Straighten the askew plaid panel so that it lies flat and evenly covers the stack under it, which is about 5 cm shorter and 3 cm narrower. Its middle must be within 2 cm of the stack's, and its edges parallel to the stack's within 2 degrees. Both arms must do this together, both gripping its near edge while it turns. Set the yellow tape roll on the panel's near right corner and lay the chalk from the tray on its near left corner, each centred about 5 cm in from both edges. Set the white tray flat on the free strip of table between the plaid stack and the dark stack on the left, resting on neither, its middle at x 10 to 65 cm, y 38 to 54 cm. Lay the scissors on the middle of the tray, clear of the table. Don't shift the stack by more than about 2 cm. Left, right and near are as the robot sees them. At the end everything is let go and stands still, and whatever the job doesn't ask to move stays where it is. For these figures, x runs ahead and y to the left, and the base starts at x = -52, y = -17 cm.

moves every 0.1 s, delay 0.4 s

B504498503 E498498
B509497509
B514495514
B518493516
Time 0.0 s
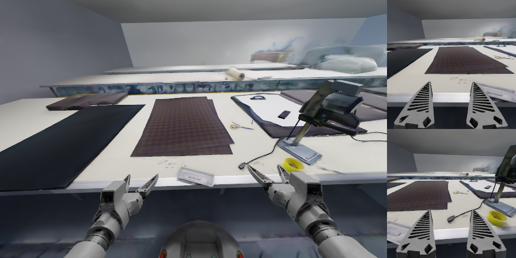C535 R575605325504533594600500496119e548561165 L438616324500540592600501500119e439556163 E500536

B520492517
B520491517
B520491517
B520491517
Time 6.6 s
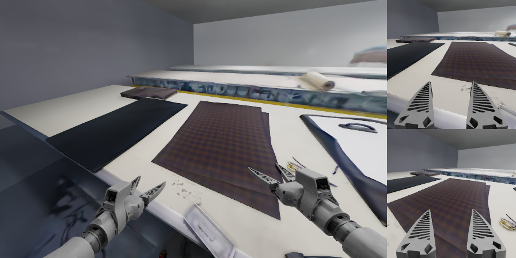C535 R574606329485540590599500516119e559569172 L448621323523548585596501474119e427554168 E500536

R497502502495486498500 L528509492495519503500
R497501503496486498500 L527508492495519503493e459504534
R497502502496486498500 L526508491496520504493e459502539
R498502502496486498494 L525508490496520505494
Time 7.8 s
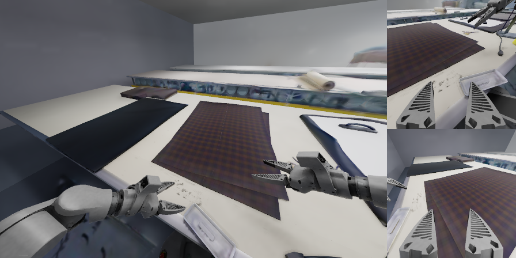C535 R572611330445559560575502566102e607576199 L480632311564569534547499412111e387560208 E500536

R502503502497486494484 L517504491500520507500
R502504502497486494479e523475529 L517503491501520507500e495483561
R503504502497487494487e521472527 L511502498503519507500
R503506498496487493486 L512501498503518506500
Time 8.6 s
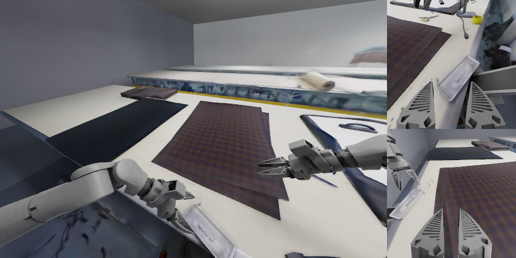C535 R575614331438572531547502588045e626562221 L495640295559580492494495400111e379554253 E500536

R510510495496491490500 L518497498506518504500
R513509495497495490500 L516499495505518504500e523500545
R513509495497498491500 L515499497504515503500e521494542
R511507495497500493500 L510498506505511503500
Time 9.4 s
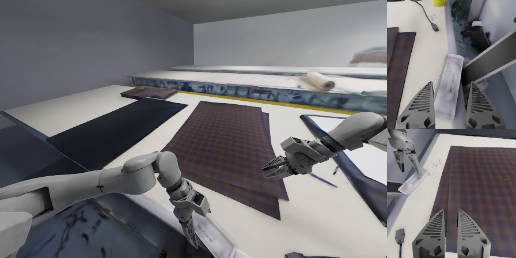C535 R584619329454588512529502596039e631550235 L505644286537589474447497415111e394561287 E500536

R505503497499501497500 L504498505503505501500
R503507493497501497500 L505499500502504501500
R503504496498501497500 L505500498501504501500
R505502499 L503500499501504501500e507485515
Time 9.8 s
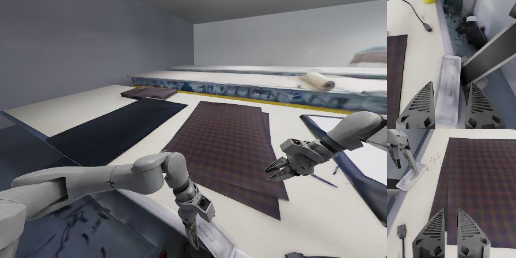C535 R587620329460591512531501595039e631549235 L507645284532590472439498421111e399560294 E500536

R503501499 L502500500e504484512
L501497506
hold
L500500498
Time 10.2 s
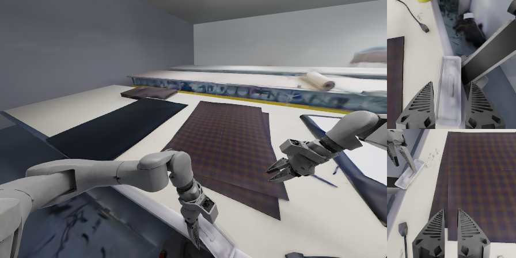C535 R588622327463592511532502595039e631548236 L509646283529591472434498425111e402557299 E500536

L500500497
hold
hold
hold
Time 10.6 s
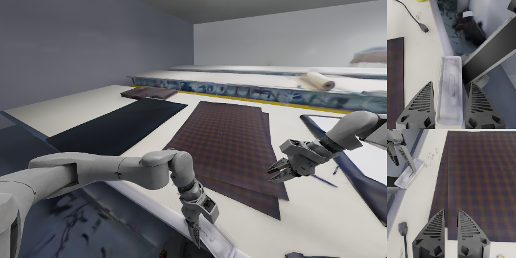C535 R589622327464593511532502595039e631548235 L509645284529592473433499425111e403554302 E500536

hold
L501507500
L502513500
L502514501
L502511502e502491506
L502509502e502488508
L502504508
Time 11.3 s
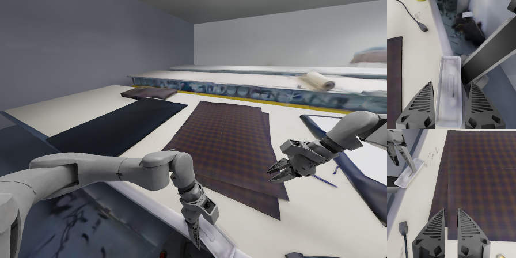C535 R589622327464593510533502595039e631548235 L509647284528592472434498425111e404554302 E500536

L502504504
L501505500
L501505500e501493504
L501506501e502492505
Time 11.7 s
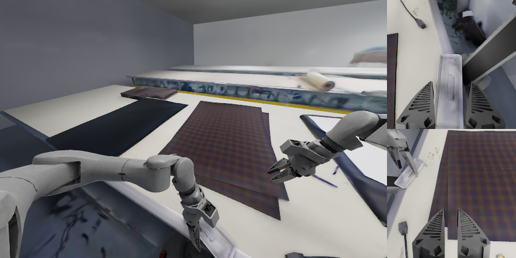C535 R589622327464593510532502595039e631548235 L510652284528592472434498425111e405553304 E500536

L502502505501501499500
L502501503501501499460
L501500500500501500460
L500500501500501500479
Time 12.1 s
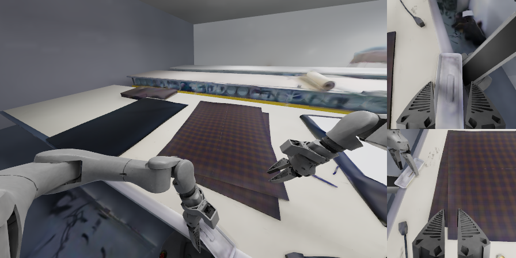C535 R589622327464593510532502595039e631548235 L510654283528592472434498425111e406552304 E500536

L500500501500500500486
L500500500500500500486
L500500500500500500486
hold
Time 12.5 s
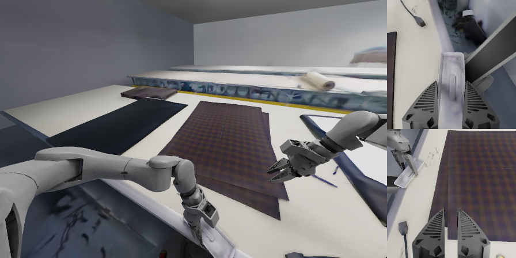C535 R589622327464593510532502595039e631548235 L510654284529592472433498426084e406551305 E500536

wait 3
L500490500
L500480500
L492478511500496500490
L483481522501492500490
L483488521501492500490
L482495522500491500490
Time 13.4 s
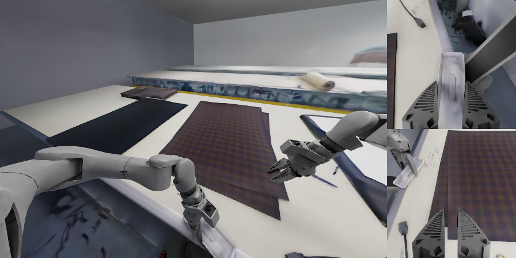C535 R589622327464593510532502595039e631548235 L510652284529592472433498426084e405550305 E500536

L479499526500489500490e480483484
L476500529500488500490e480483482
L484499523501493500490
L484499522501492500490
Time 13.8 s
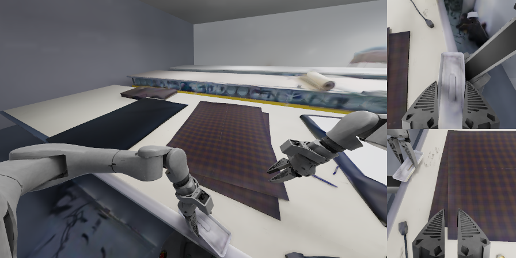C535 R589622327464593510532502595039e631548235 L505645291531592475440499420084e399545301 E500536

L481499525500490500490
L476500530500488500490
L484500519500492500490
L484500519500492500490
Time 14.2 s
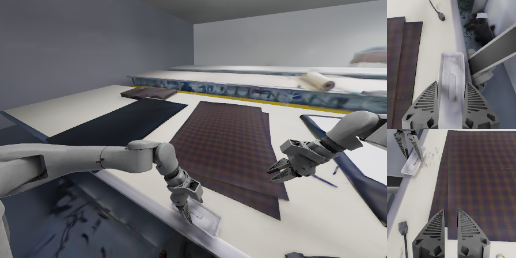C535 R589622327464593510532502595039e631548235 L498645300534592479451499413084e392540295 E500536

L481499524500490500490
L476500530500488500490
L485500519500493500490
L484500519500492500490
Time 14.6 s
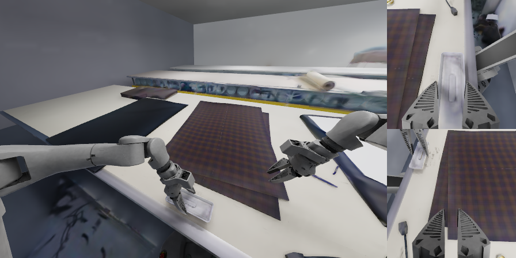C535 R589622327464593510532502595039e631548235 L490645309537592484463499407084e387537289 E500536

L481499524500490499490
L475500529500488500490
L484500518500492500490
L484499519500492500490
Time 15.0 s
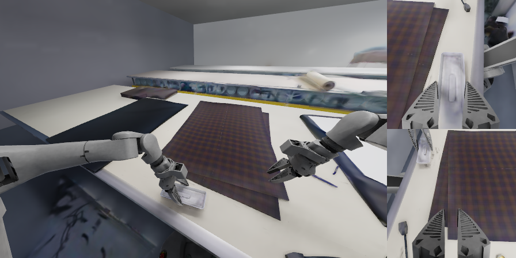C535 R589622327464593510532502595039e631548235 L483645319538592489476498403084e384534285 E500536

L479499524500490500490
L475499530501488500490e496501490
L484499519501492500490e497503492
L483507510498492500490
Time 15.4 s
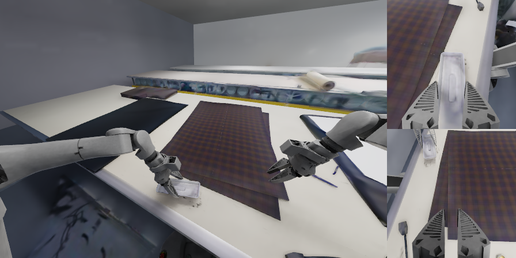C535 R589622327464593510532502595039e631548235 L475645328540592494490498401084e383532282 E500536

L478504519498489500490
L473500529500487500490
L483500519500492500490
L482500519500492500490
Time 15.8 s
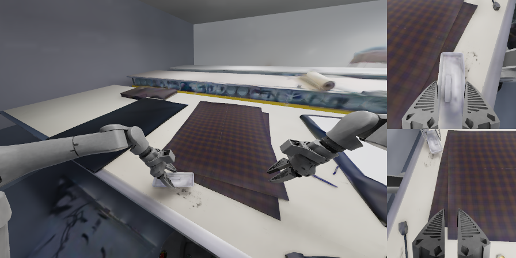C535 R589622327464593510532502595039e631548235 L467645337540592500502499400084e382532279 E500536

L478500523500489500490
L473500528501488500490
L482500518500492500490
L483500518500492500490
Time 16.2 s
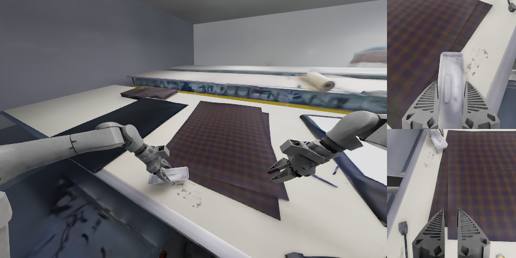C535 R589622327464593510532502595039e631548235 L460645345540592504515498401084e381531278 E500536

L478499523500489500490
L473499528500487501490e501507500
L483499519500492500490e501508500
L483508510498492500490
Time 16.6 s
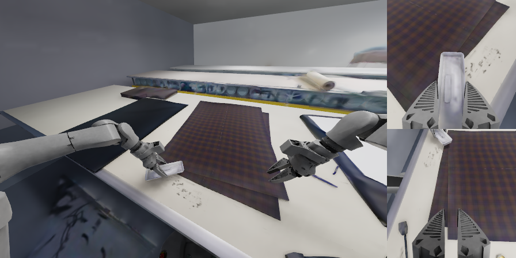C535 R589622327464593510532502595039e631548235 L452645354539592510528499404084e381531278 E500536

L477505518499489500490
L473501527500488500490
L483501517500492500490
L484499518500492500490
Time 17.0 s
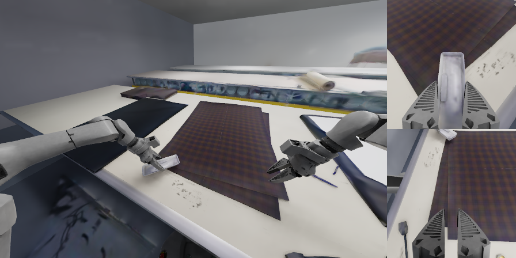C535 R589622327464593510532502595039e631548235 L443644363537591515541499409084e381532278 E500536

L478499523500489500490
L473498528501487500490
L484498517501492500490e502508503
L484499517500492500490e503509504
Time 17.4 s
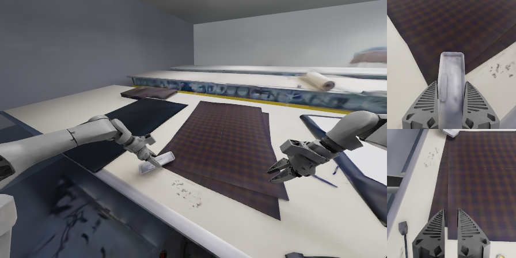C535 R589622327464593510532502595039e631548235 L434646371535592520554498416084e382534280 E500536

L477507516498489500490
L472504523499488501490
L483500517500492501490
L482498519501492500490
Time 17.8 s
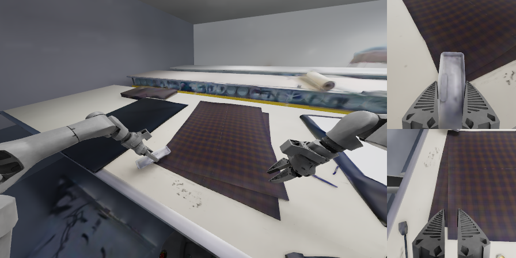C535 R589622327464593510532502595039e631548235 L427644380532591526564499423084e383535282 E500536

L475499523501489500490
L472499526501487500490
L486498516500492500490
L485498517500492500490
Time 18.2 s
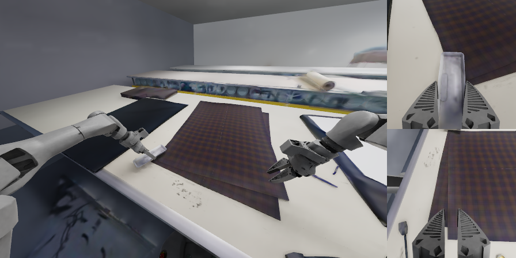C535 R589622327464593510532502595039e631548235 L418646386528592528574498433084e385537285 E500536

L480499521500491500490
L478500521500491500490
L483499517500492500490
L489504512501495500490
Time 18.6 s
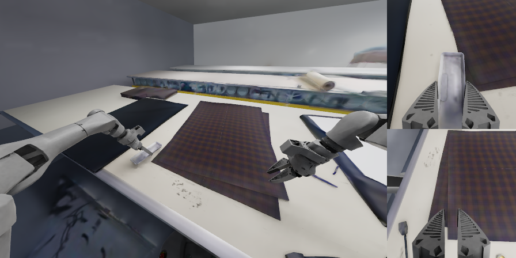C535 R589622327464593510532502595039e631548235 L409647394523592532583499444084e388539289 E500536

L493509507
L496510505500499501490
L497509504
L498506504501499500490e503507502
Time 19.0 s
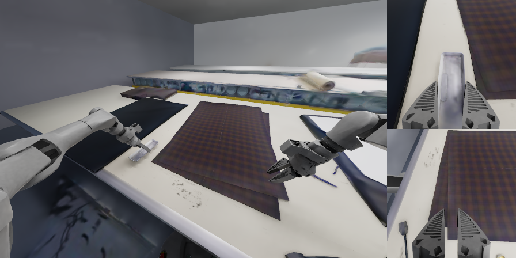C535 R589622327464593510532502595039e631548235 L402647401520592534589498454084e391539294 E500536

L498504504e502506500
L498508500
L498507501500499501490
L498505502
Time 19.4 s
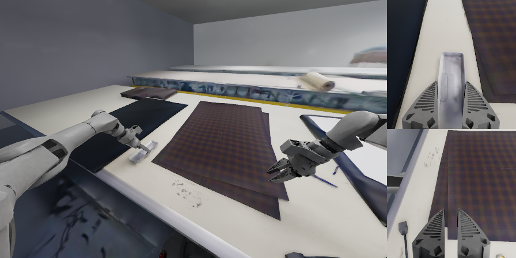C535 R589622327464593510532502595039e631548235 L401651402519592535590498456084e393541296 E500536

L498505502
L498503501
hold
L499499502
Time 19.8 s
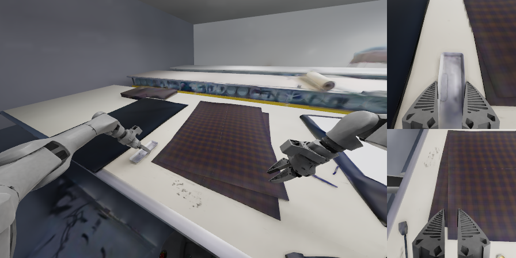C535 R589622327464593510532502595039e631548235 L400653403519591536590499457084e394542296 E500536

hold
hold
hold
hold
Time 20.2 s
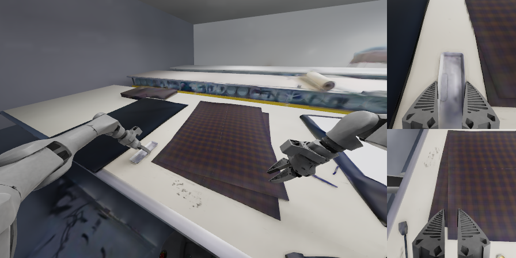C535 R589622327464593510532502595039e631548235 L400654403519592536590498457084e394543297 E500536

L500499501500500500516
L500500500500500500516
L500500500500500500513
hold
hold
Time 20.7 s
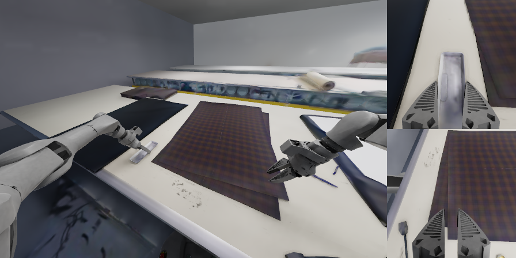C535 R589622327464593510532502595039e631548235 L399654403518592536590499457085e394543297 E500536

hold
hold
L500486500
L500472500
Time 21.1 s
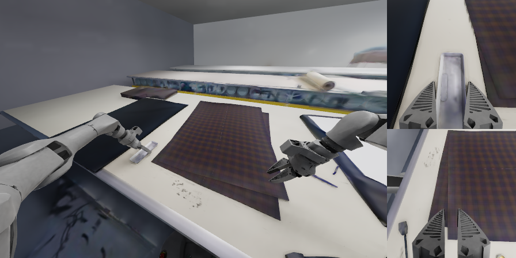C535 R589622327464593510532502595039e631548235 L400654403518592536590499457098e394542297 E500536

R500509498 L506470497499505500500
R501519497 L513474494499509500500
R501524495 L519485490499514501500
R502523496 L523495487498517502500
R502523495 L526499486498519502500
R502524495 L527497488499519501500
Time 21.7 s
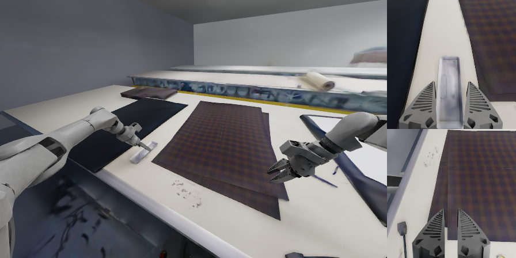C535 R589624327464593511532502595039e631548235 L402646402520592534588498452098e393539296 E500536

R502524496 L526498488499519501491
R502524496 L525499487499519502491
R502523496 L526499487499519502484
R502523496 L526499487499519501490
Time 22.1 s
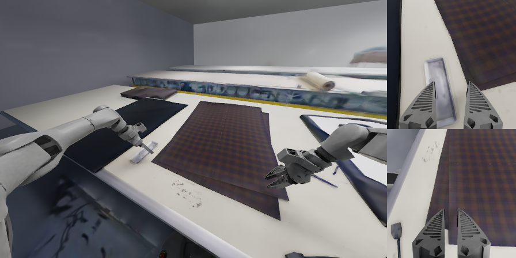C535 R589633325464593511532502595039e631549233 L412644396525593525574498432098e392536296 E500536

R501514497 L526499487500519501486
R499505498 L527499487500519502490
L527500486499519502487
L527500487499519502492
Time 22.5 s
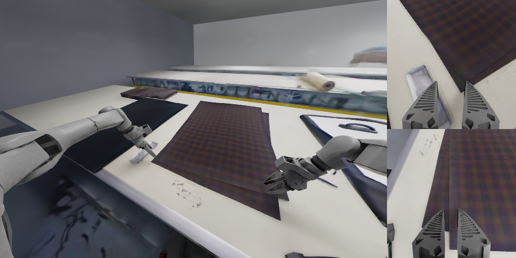C535 R590643324464593511532502595039e631550232 L421645390528595516553498415080e392535296 E500536

Re498508499 L527500487500519502489
Re498510498 L527500487500519502493
R502496506 L527500486500520502491e507490509
L527500486500520502494e508488511
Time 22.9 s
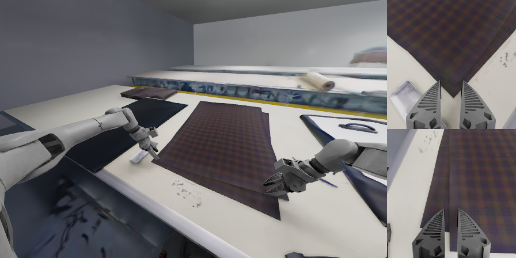C535 R590645324464593511532501595039e631550232 L432646384529596507528498404062e394535298 E500536

L518492498502511500500
L516494498501510501495
L515500493500512502495
L518500492500512501500
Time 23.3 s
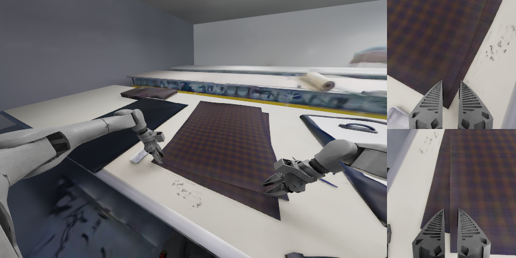C535 R589645323464593511532502595039e630552231 L441648376525597498501497400049e396534301 E500536

Re498508498 L510499495501506500500e504488505
Re498509498 L508500496501505501495e505486506
R500497504 L509492502502506500495
L511494500501506500500
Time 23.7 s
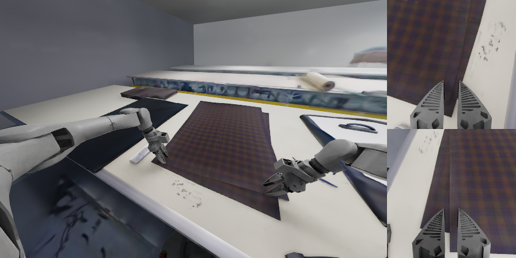C535 R590645324464593511532502595039e630552231 L448647374523597495485498401043e398532303 E500536

L508499497500505500500
L506500497500504500500
L505500497500504501500e506489506
L505500497500504501500e507487507
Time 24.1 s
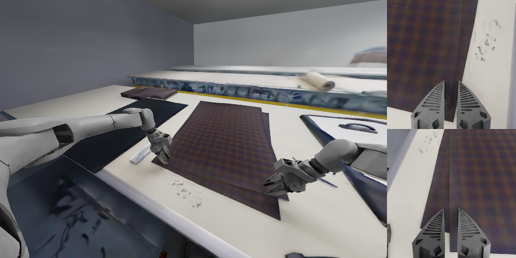C535 R590645324464593511532502595039e630554231 L451647372522597494476499403038e400529305 E500536

L509492503501504500500
L508495501
Re498506499 L504499499
Re498506499 L502499499
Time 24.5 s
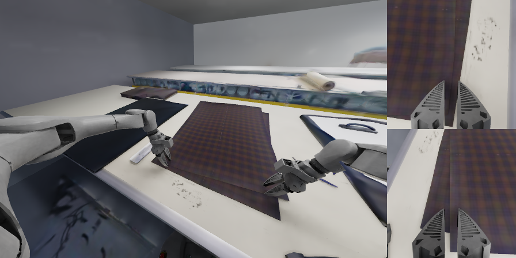C535 R590645323464593511532502595039e630554231 L452649370520598491471498404038e401527306 E500536

R499497503
hold
hold
hold
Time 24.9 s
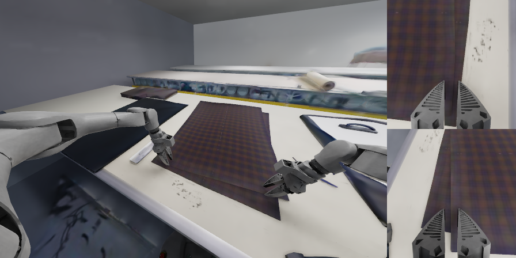C535 R590645323464593510532502595039e630555231 L454647371519598492468498405038e402525307 E500536

hold
hold
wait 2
R501505500 L500505501
R501509501 L500509501
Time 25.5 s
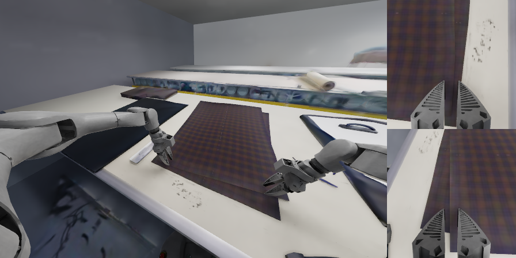C535 R590645323464593511532502595039e629556231 L454647371520598492468498405038e402525307 E500536

R500508503 L500510501
R498505503 L500509501
R498504503 L500508501e505496504
R498504503 L500508500e506494504
R497504503e498508500 L502501506
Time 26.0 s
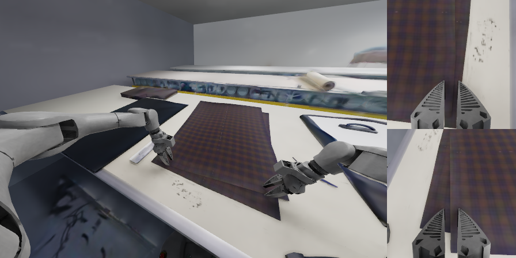C535 R590648323465593510533502595039e629556231 L455649371520598491468498405038e403526308 E500536

R497503502e497510500 L502501506
R499500506 L501504503
R500500503501501500461 L500503501500501499462
R500500502500501500461 L500502499500501499462
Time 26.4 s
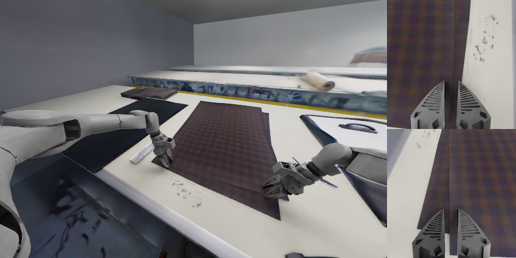C535 R590651322464593509532503595039e629556232 L455652371519598491468498405038e405526309 E500536

R501499502500500500481 L500502499500500500483e501496501
R500499502500500500492 L500501500500500500492e501496501
R499499501501500500492 L500498503501500500493
R499499501501500500492 L500499502501500500492
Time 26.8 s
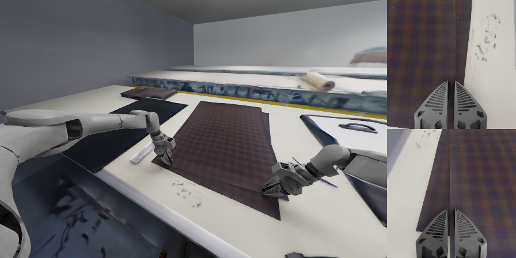C535 R590651323464593510533502595013e629558231 L455653372520598491467498405013e406526310 E500536

hold
hold
hold
hold
